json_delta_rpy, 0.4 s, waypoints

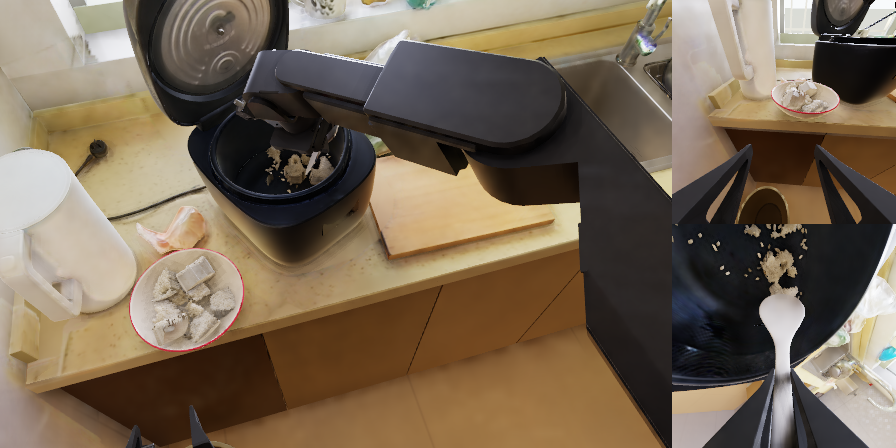R 626 -54 218, 16 -42 -89, 76 -53 38, 16. L 307 253 89, 97 7 -24, 7 -100 0, 70. Camera 113 71 773, 54 -15 -83, -27 -96 0

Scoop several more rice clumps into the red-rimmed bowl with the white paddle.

{"right": {"position": {"x": -2.3, "y": -8.3, "z": -10.7}, "rotation": {"roll": 0.5, "pitch": 1.0, "yaw": -1.0}, "grip": 0.00}, "left": {"position": {"x": -0.2, "y": 0.1, "z": 0.0}, "rotation": {"roll": 0.0, "pitch": 0.0, "yaw": 0.1}}}
